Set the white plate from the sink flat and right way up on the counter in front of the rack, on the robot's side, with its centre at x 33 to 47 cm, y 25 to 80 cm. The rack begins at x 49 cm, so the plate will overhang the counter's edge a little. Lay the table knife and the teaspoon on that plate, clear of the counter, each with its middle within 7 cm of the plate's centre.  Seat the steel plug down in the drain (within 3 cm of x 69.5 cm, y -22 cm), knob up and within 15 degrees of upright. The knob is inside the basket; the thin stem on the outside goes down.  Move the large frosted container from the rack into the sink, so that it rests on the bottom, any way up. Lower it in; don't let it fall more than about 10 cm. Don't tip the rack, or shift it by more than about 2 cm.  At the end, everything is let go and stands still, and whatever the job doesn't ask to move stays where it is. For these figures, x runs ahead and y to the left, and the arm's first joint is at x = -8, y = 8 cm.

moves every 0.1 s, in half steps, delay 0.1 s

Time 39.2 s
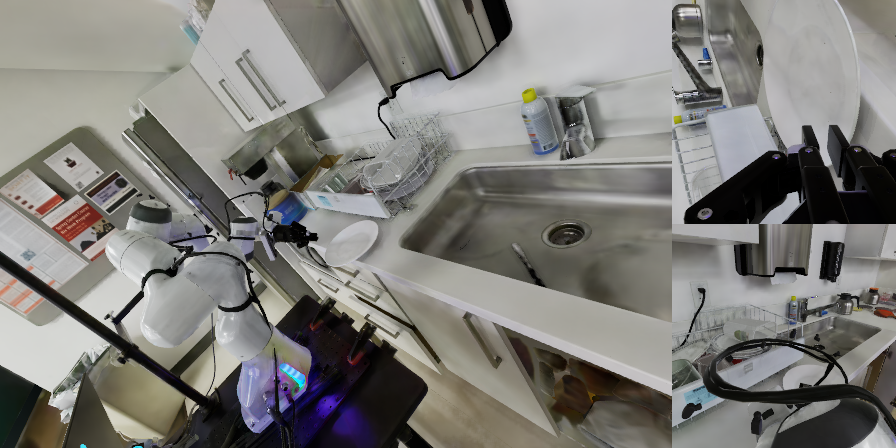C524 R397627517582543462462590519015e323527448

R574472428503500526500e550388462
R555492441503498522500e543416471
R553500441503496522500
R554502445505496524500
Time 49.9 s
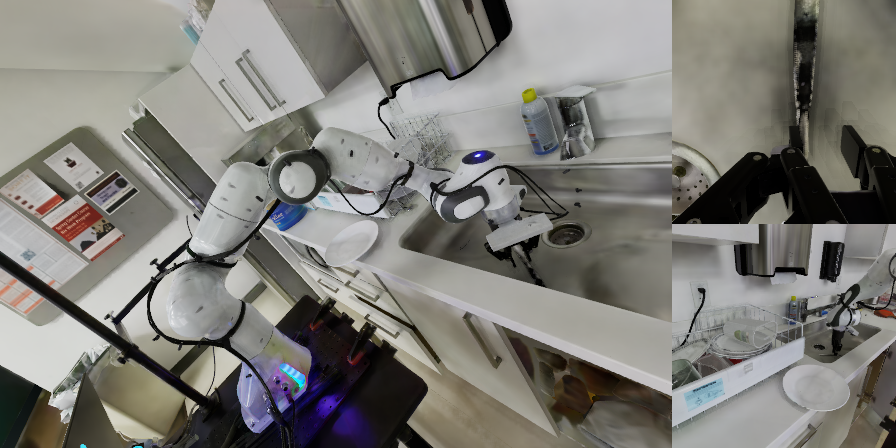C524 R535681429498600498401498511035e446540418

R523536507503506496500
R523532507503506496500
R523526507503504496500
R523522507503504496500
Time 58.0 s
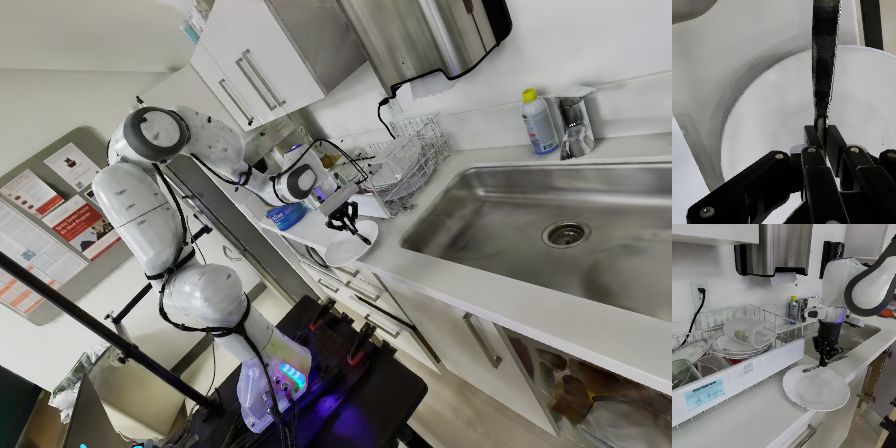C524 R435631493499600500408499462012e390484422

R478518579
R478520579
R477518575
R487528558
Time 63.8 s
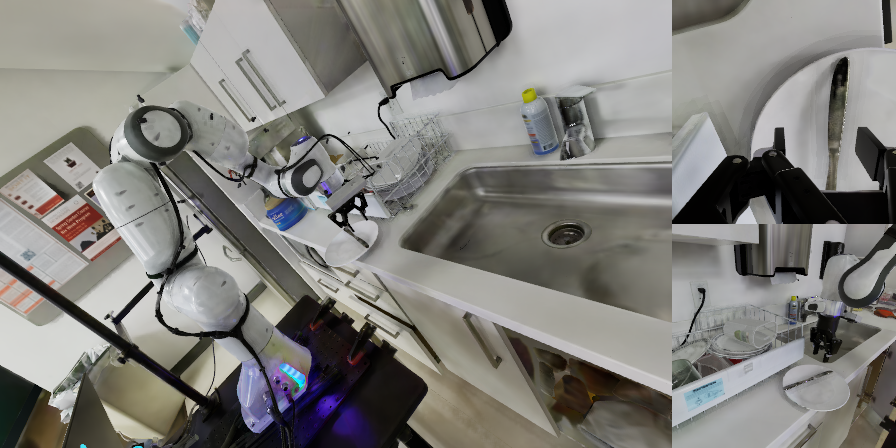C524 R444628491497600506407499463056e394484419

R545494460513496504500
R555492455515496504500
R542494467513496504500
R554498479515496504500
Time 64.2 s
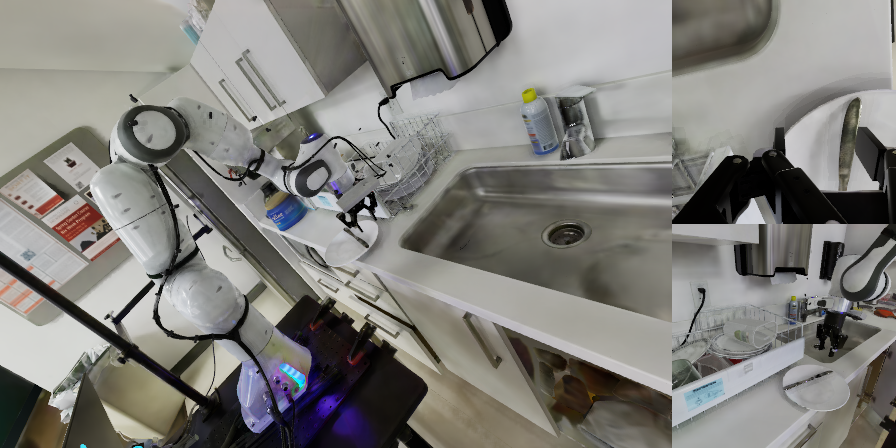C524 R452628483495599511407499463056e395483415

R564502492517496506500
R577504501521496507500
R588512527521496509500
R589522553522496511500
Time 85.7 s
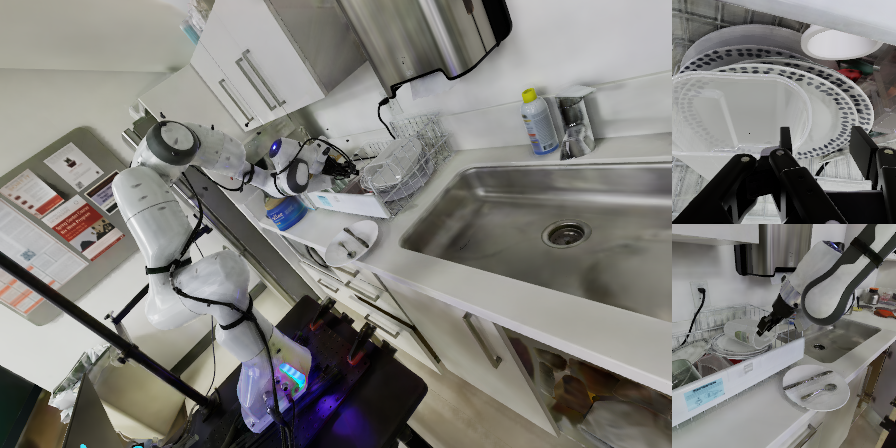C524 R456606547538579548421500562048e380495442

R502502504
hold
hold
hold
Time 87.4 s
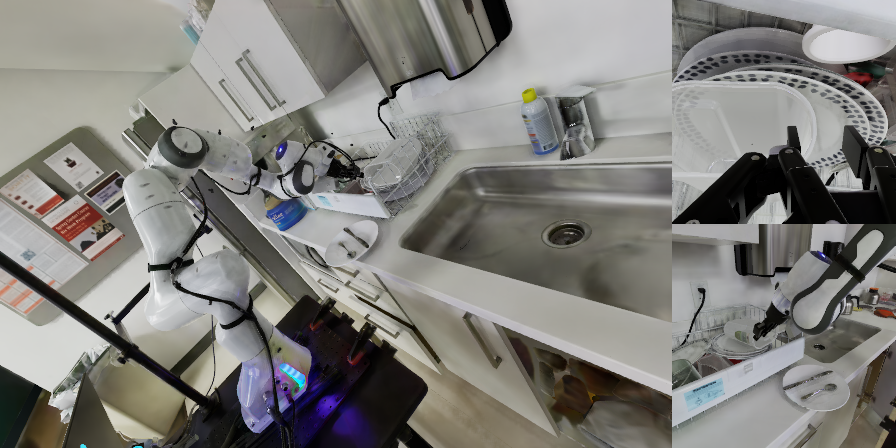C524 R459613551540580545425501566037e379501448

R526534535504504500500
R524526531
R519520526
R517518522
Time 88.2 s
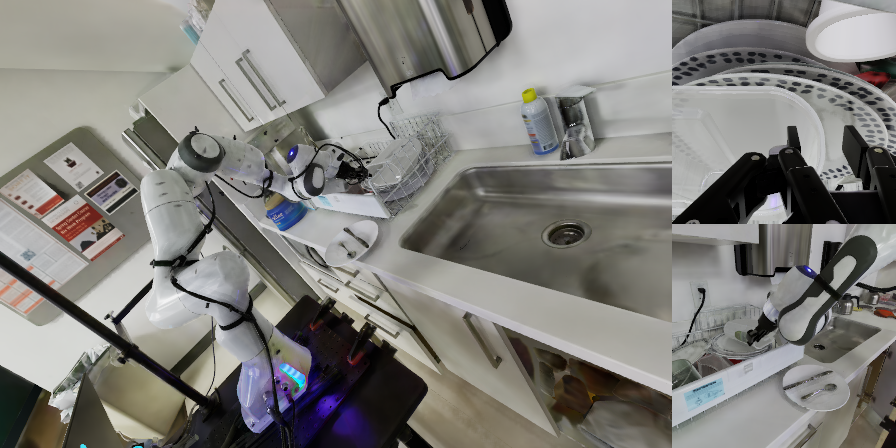C524 R464620557542579545426501567037e382509455

R507510511
R505508507
R503506506
R502504504
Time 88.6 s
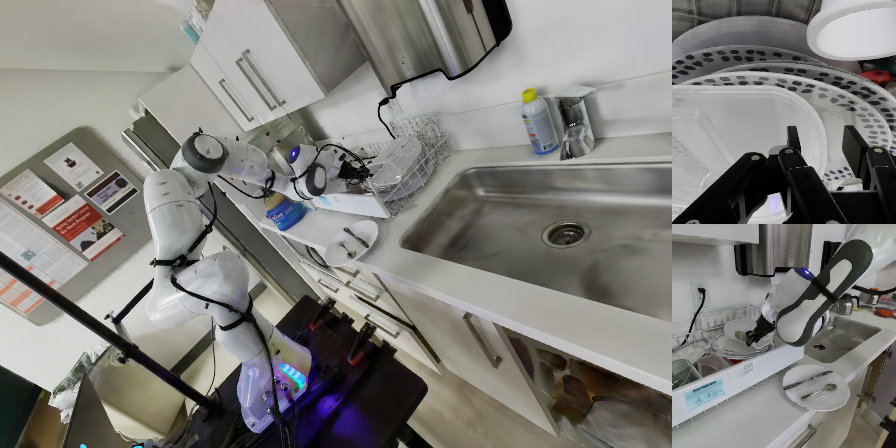C524 R465621558542579545426501567037e383511456

R500504504
R502504504
hold
hold
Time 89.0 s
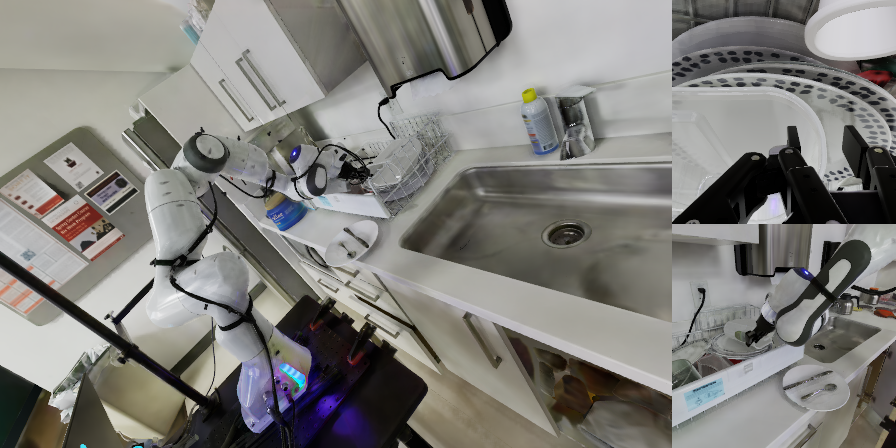C524 R465621558541579546426499567037e384511456

hold
hold
hold
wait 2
R500498498498498498462
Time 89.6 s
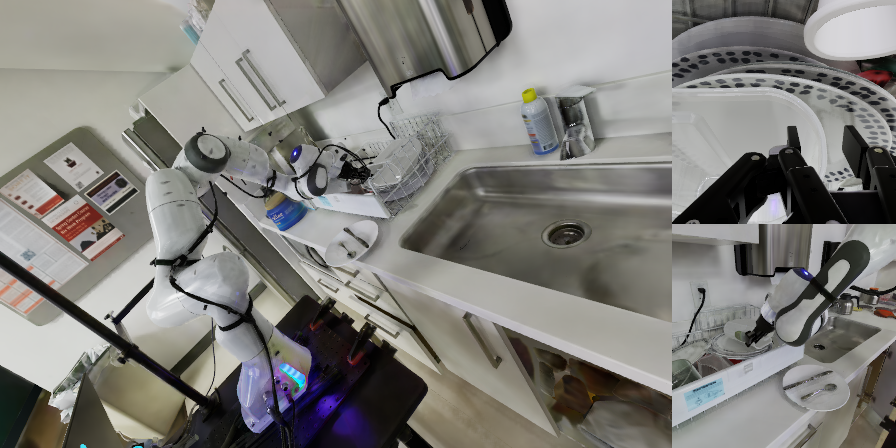C524 R465622559541579546426499568037e384511456

R500498500498498498462
R500498500498498498464
R500500500500498498475
R500500498500500500485
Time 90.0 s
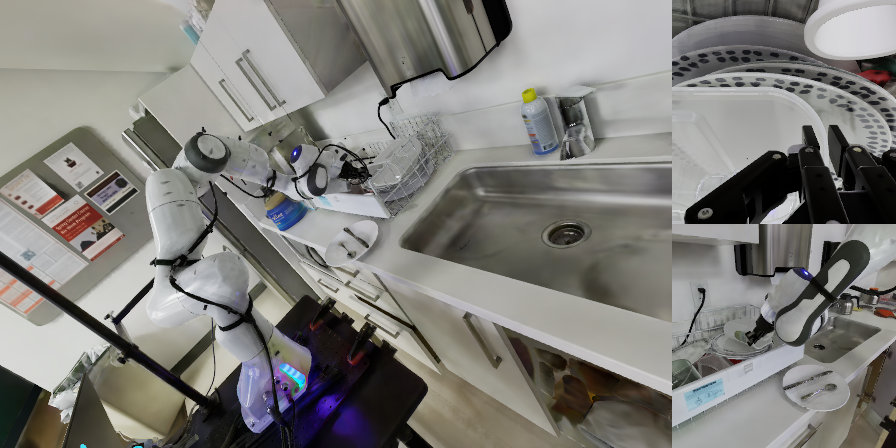C524 R465622559541579546426500567011e384511456

R500500498500500500491
R500500498500500500491
R500500498500500500491
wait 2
R487454496
R473406491
R457364481500502500491
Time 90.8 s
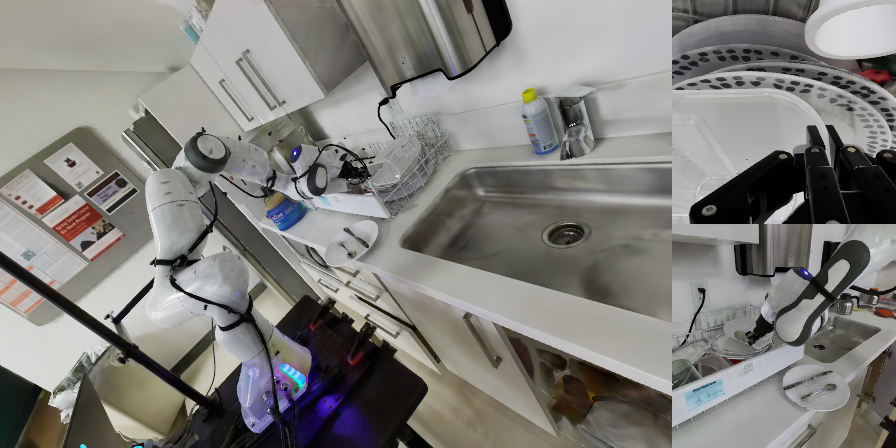C524 R465620559541579546426500567008e383510455

R440336467500506502491
R445374460501508506491
R442384441499512508491
R448392422499516508491
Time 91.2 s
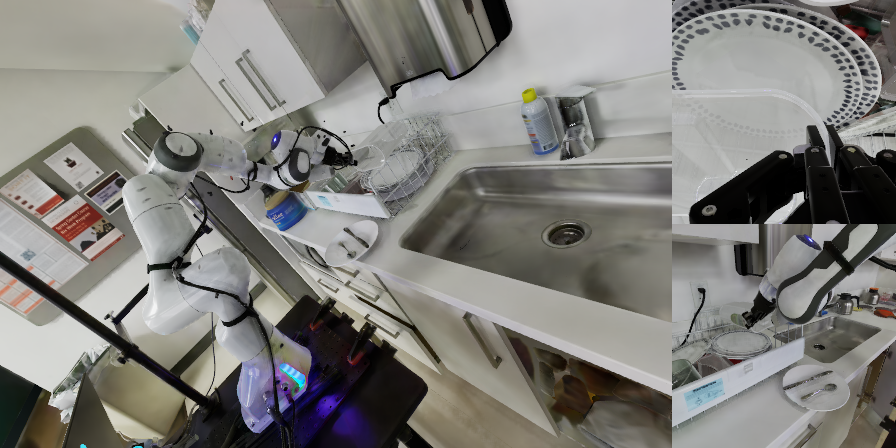C524 R460600559544577546426502567008e372502449

R474402400499528508491
R486414389501538510491
R508448386503544510491
R527476390503546508491
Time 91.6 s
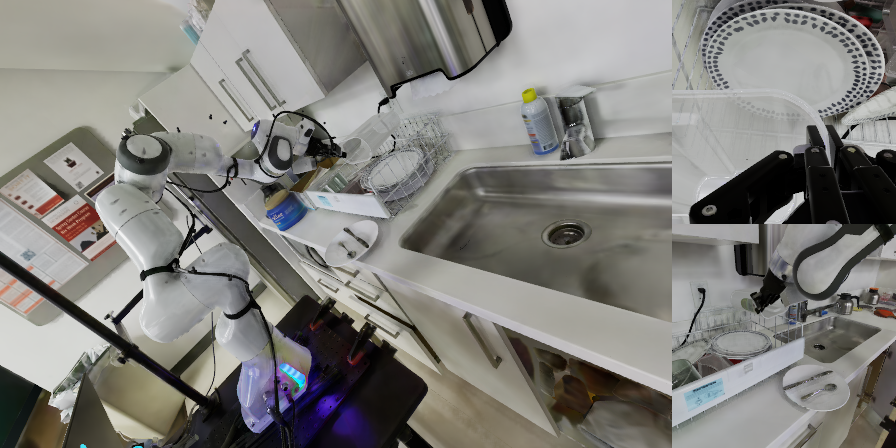C524 R458585548549578539435503576008e362494441

R535496405503542506491
R545502410502542504491
R552500415502542502491
R551498421502542500491
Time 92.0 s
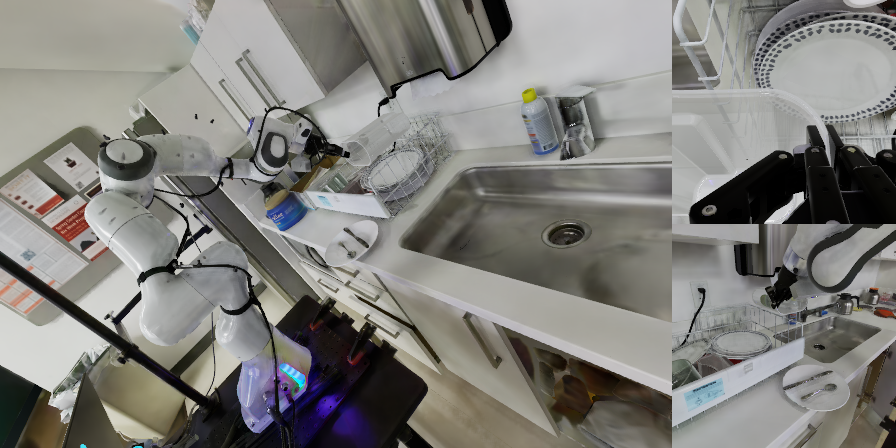C524 R465583533554579528453501588008e355493437

R553496421502542500491
R553496421504544500491
R549496423504542500491
R551496421504544500491
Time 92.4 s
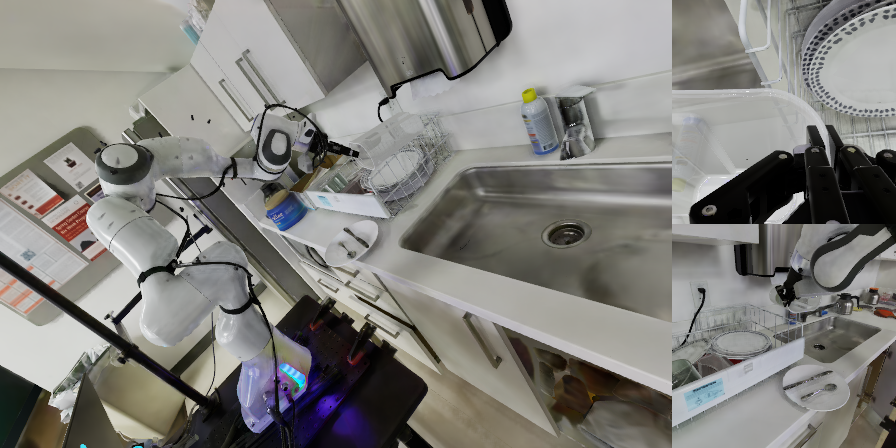C524 R473583521558579517471501596008e352495439

R550494419504544498491
R549494423504542498491
R551498423504544498491e491526525
R555504423504544498491e500528530
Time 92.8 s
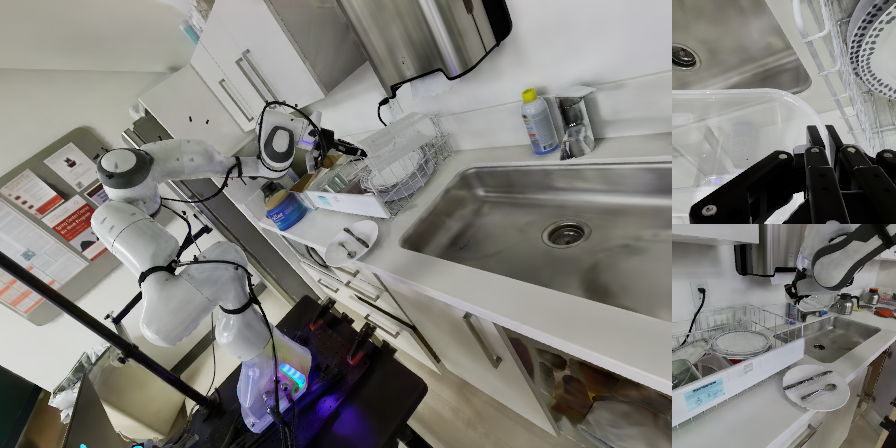C524 R480583510561579505490502599008e351498442

R556506429504542500491
R562514430502540498491
R564520432502536498491
R567526435504536498491
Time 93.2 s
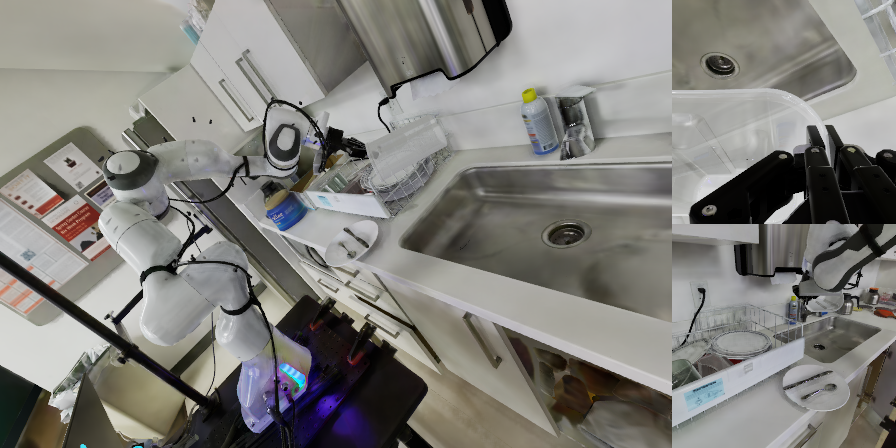C524 R487585499561579495506502600008e351501445

R549522458504528500491
R548530462504526500491
R550538466504526501491
R555546459504528501491
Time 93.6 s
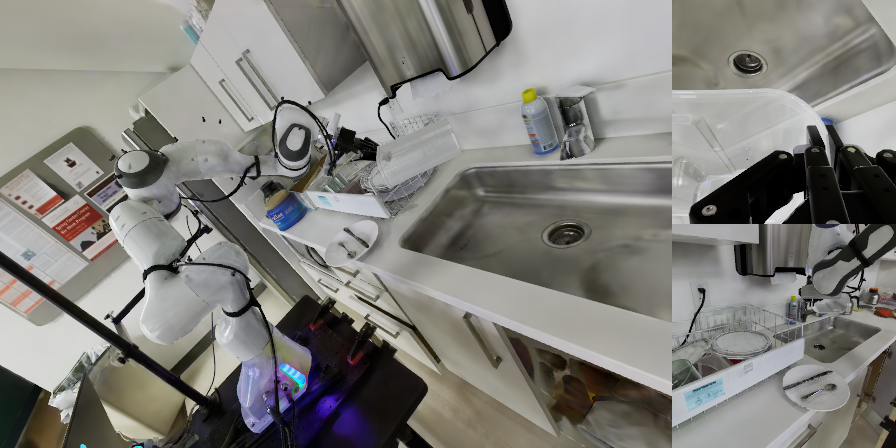C524 R496590489560578486520502598008e356505450

R550540468504524500491
R554542465504524500491
R554544465506526499491
R560550460506528499491
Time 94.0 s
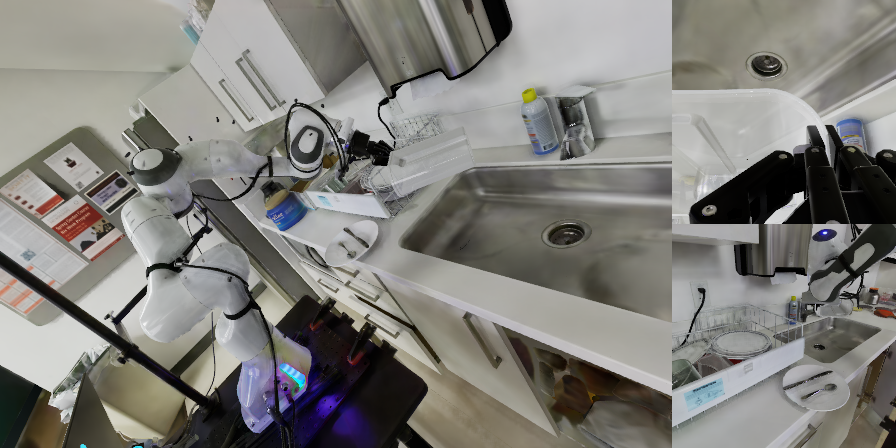C524 R503597482559578480530502595008e362509455

R550542468506524499491
R554542465504524500491
R556544465504526500491
R560550460506528499491
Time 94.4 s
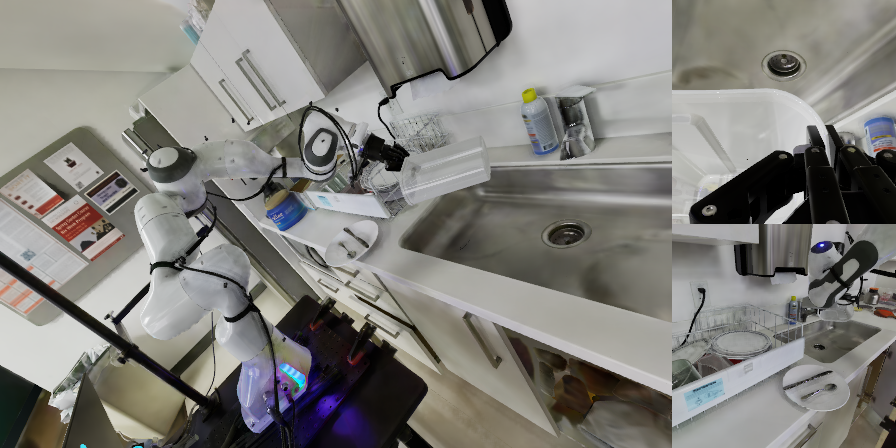C524 R510603475556578473540502592008e368514459

R551542470506524499491
R554546465506524499491
R556548465504524500491
R560552460506528499491
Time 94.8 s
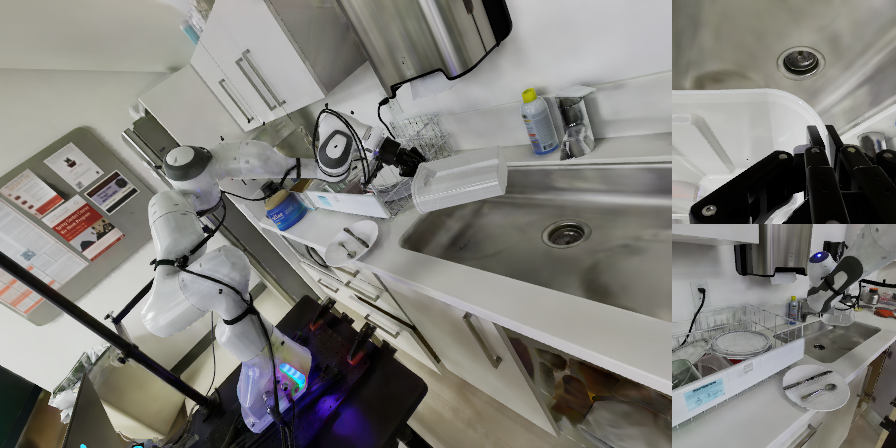C524 R517610468553578468549502587008e376520462

R553542469504524500491
R554544467504524500491
R556546465506526499491e569542506
R562552460506528499491e575546503
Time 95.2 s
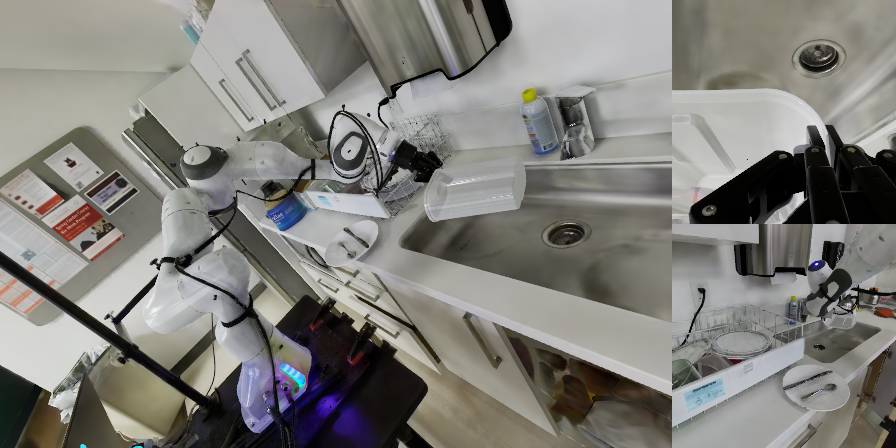C524 R523616461550578463557503582008e383525464

R552544467506524499491
R554548467506524499491
R555552469506526499491
R556560467506528499491
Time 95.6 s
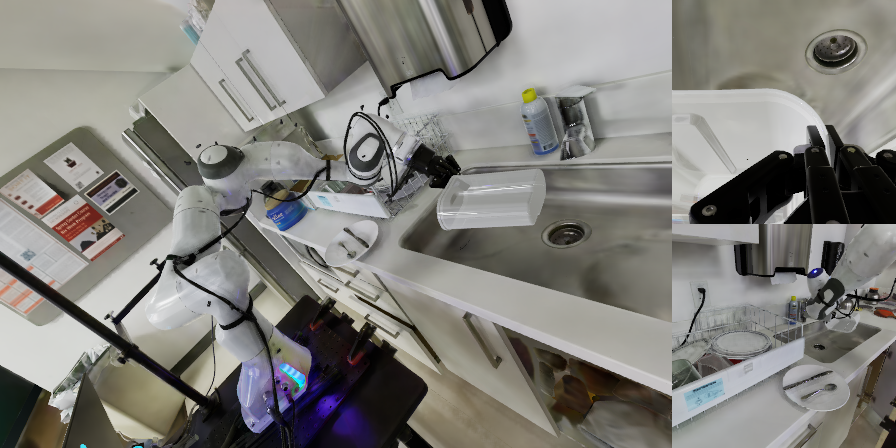C524 R531624454546578457566502575008e393532464

R549552476506524499491
R548560478504520500491
R546570484504516500491
R547580486506514499491
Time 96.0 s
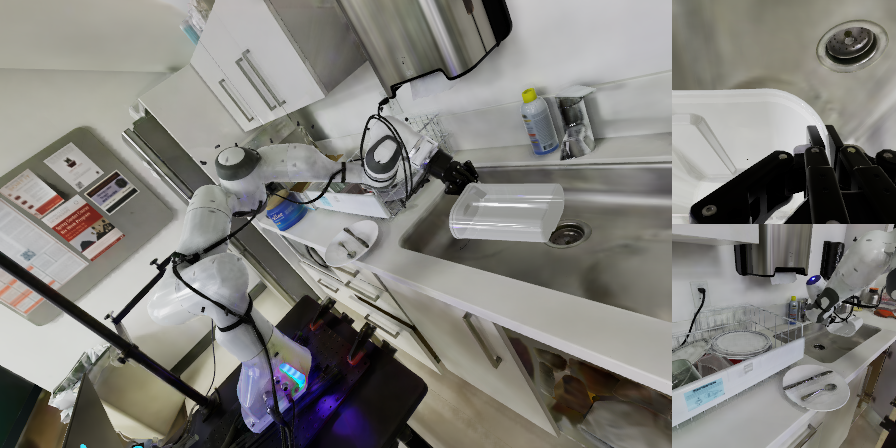C524 R537631448542578454572502569008e400538464

R539568491506512499491
R535572494506508497491
R534578498506506497491
R534586502506506497491
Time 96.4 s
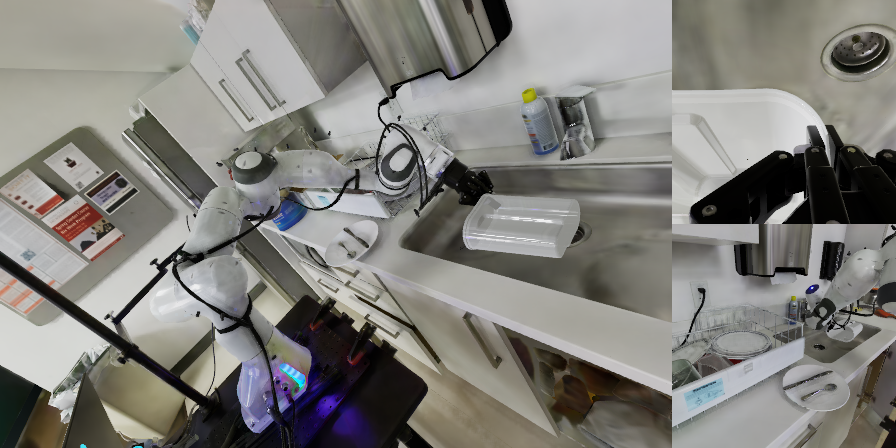C524 R541644445540578452575503567008e407547462

R531572506506504497491
R535576506505504495491
R535580506507502495491
R535582506507502495491e549552470
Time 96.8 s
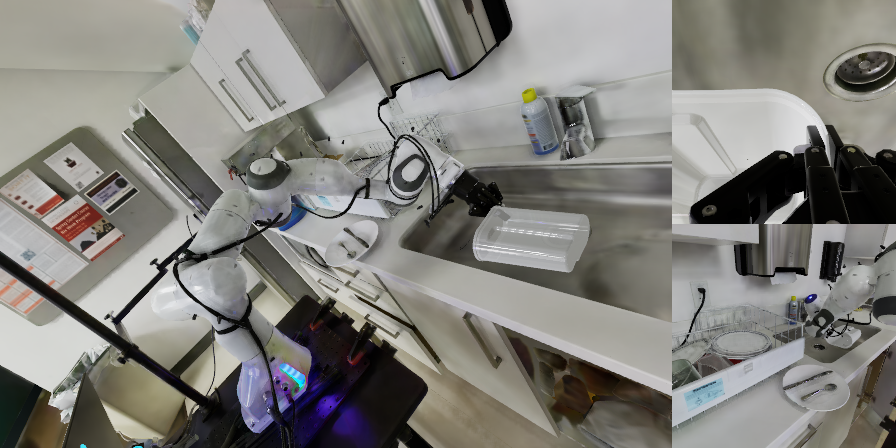C524 R543655444539578451575504566008e412555460

R533574506507502495491e547544470
R531562506507502495491
R529548506505502495491
R525538509505502495491
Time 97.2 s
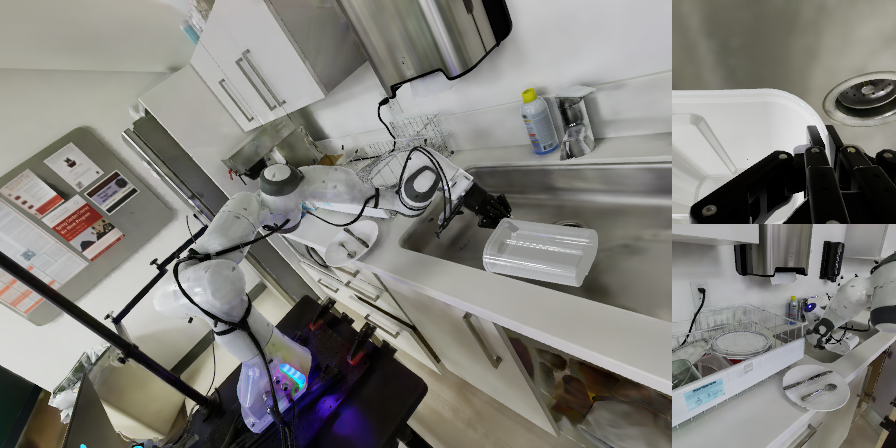C524 R545667443539579452575503566008e416561458

R522524511505502495491
R517520510505502495491
R515518508503502496491
R513518506503502496491e524498483
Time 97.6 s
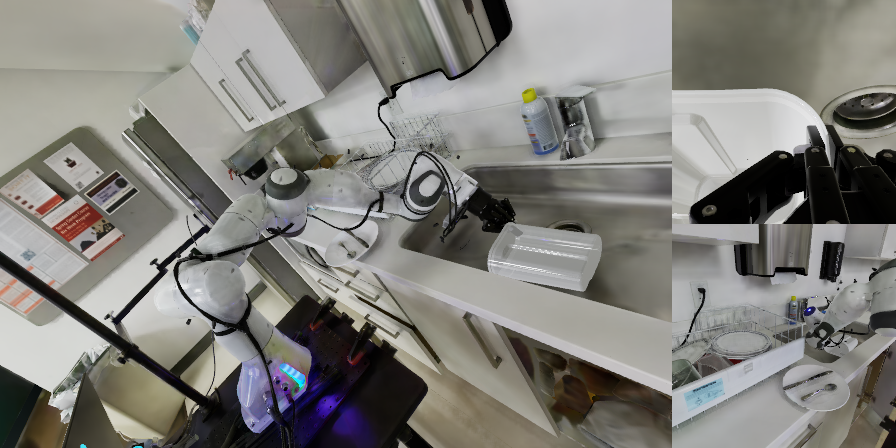C524 R546670444539579452575503566008e418565456

R513518506503502496491e526498481
R513518506505502495491
R513516506508504497491
R513508508508504497491
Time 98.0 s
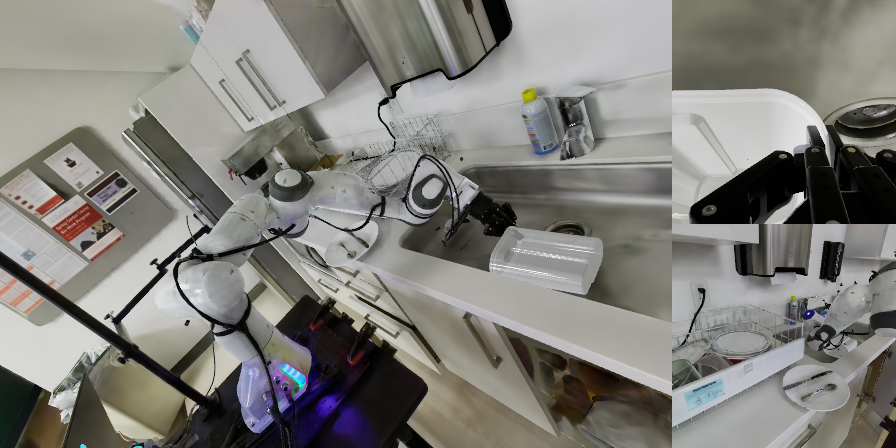C524 R546674444539578451575503566008e420566455

R513504508506502497491
R513500506506502497491
R513500506506502497491
R511498505506502497491
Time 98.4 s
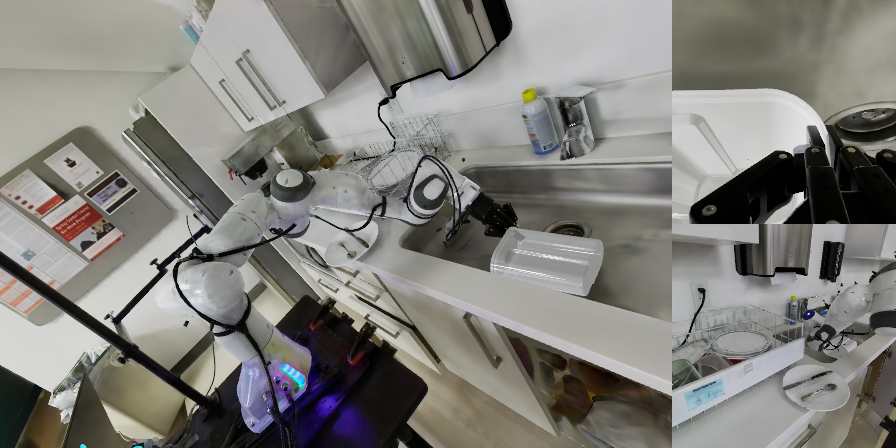C524 R546675444539578452575503566008e421566454

R511498505506502497491
R511498505
R506498503
R502498504
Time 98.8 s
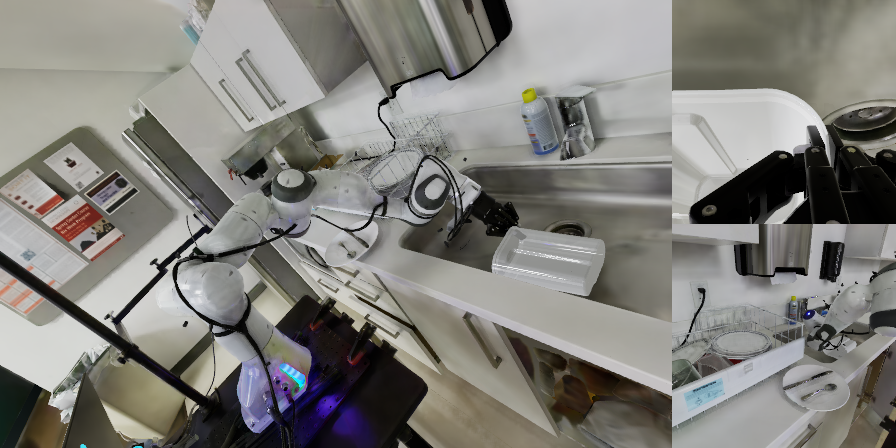C524 R548675444540579453575501566008e421566453

hold
R496498502
R496498500
R496496500
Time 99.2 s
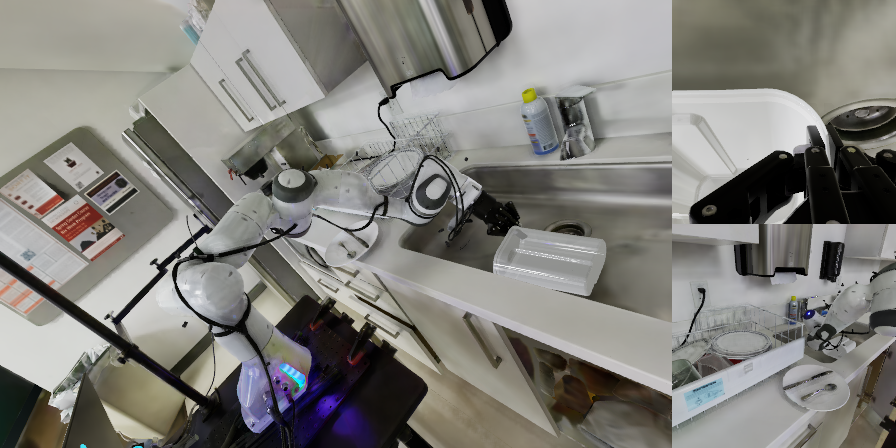C524 R548675445540579454576500565008e422566453

R496496499
R496496499
R496498497
R495500495
R495500495
R495500495
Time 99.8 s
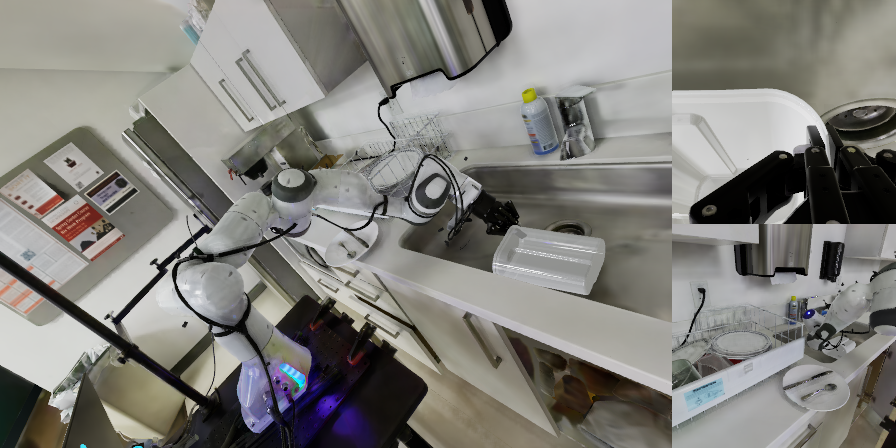C524 R548675445540579454576500565008e422565453

hold
hold
hold
hold
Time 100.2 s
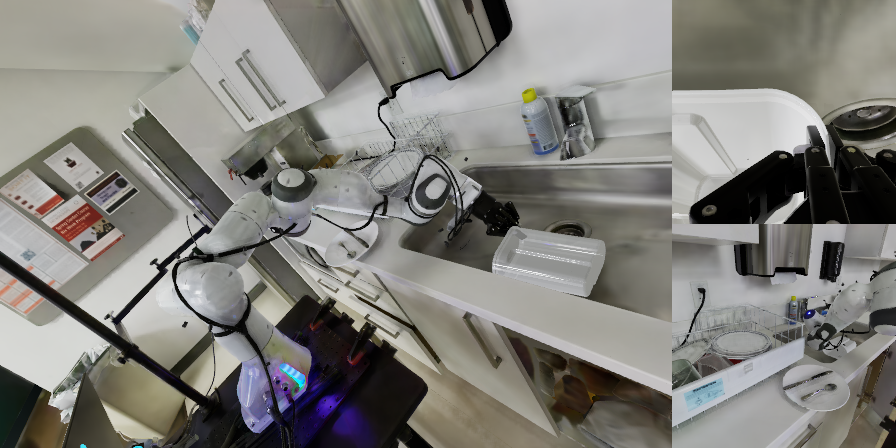C524 R548675445539579454576500565008e422565453

R500498502498500500524
R500498502498500500524
R500498502498500500523
R500500500498500500514
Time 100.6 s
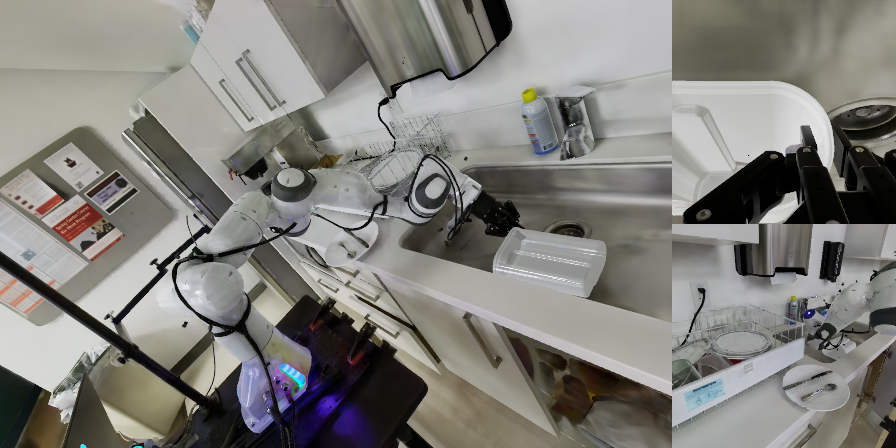C524 R548674445540579454576500565022e422565453

hold
hold
hold
hold
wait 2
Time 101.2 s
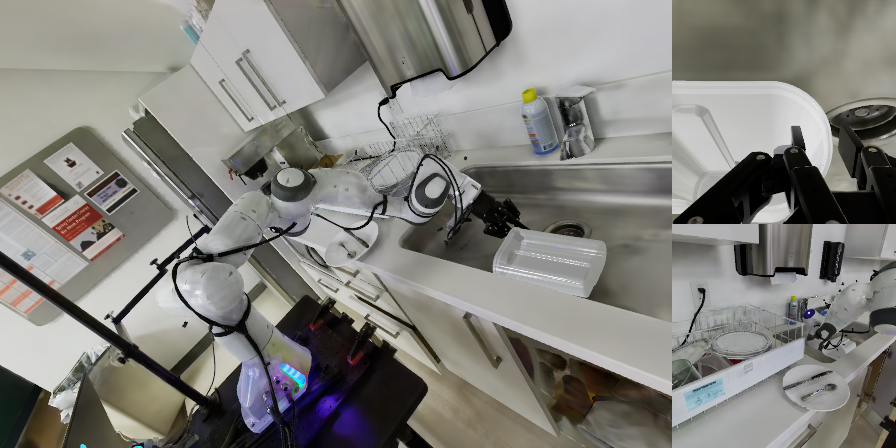C524 R548674445539579453576501565032e422565453

R475472527509500507540
R450446554518500514540
R435406558523490521540
R422376552525480525540
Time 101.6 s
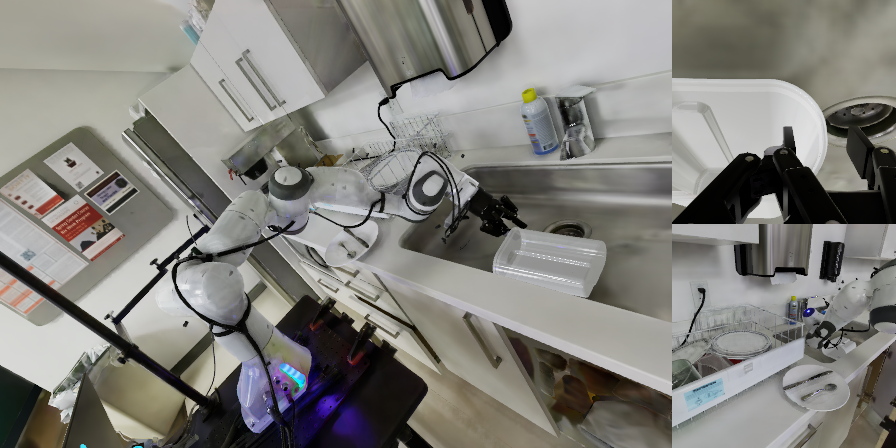C524 R546671448539580455575501566048e420561454

R419356528526472527534
R419350512527466525524
R417352500527464525515
R417354498527462523505
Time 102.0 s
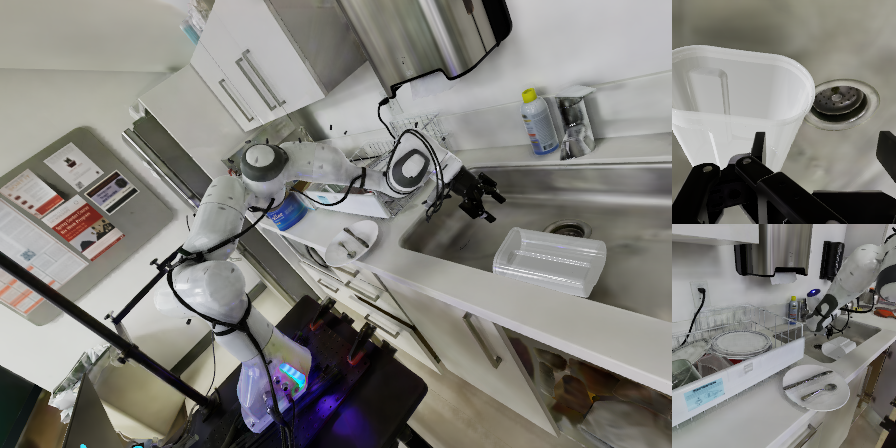C524 R539648452535588467564504577087e415536454

R430396503522472517500
R446438507517480510500
R463476511511488505500
R477498511506492499500
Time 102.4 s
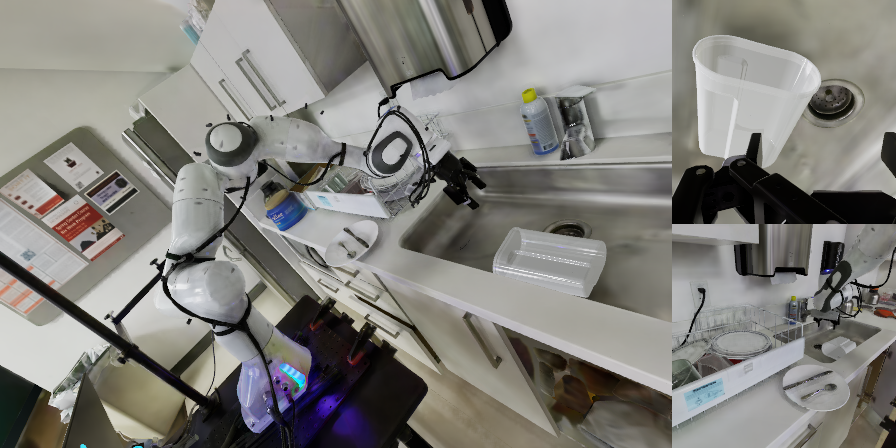C524 R533634451530592477556503583087e412518449

R489506507504496498500
R497504506503496496500
R500498504
R502492504
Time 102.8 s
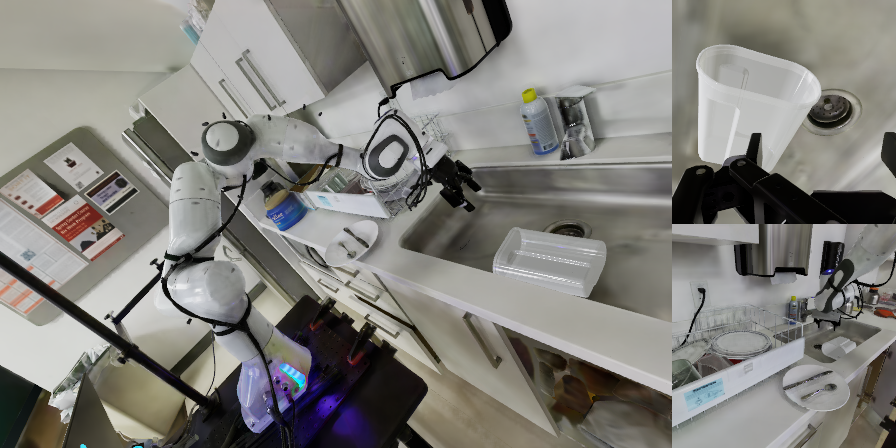C524 R530636452531593479553502585087e411516448

R502492502
R502492502
R502496500
hold
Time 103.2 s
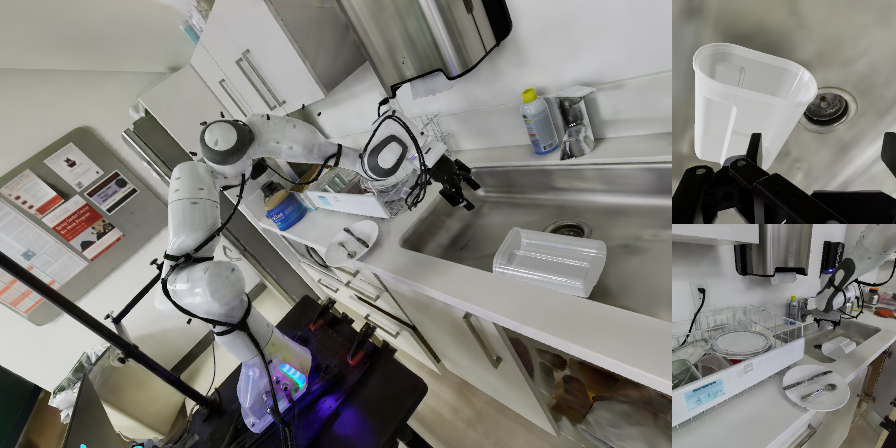C524 R531634452532593480553500585087e411515448

hold
R502504498
hold
hold
